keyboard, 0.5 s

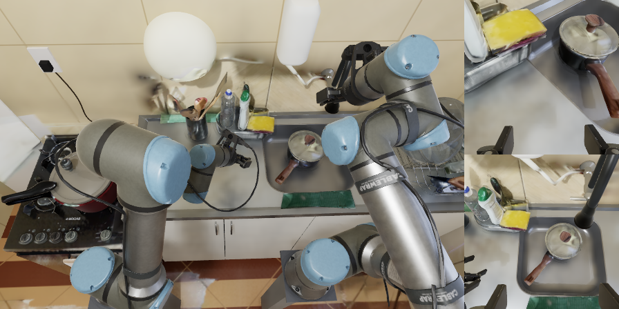R 297 585 547, -4 87 49, 100 1 7, 88. L 50 974 613, 46 74 49, 77 -7 -63, 70. Camera 1219, 1 84 54, 100 -1 0

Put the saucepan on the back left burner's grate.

L> d121 f49 w35 i3 q4 j1
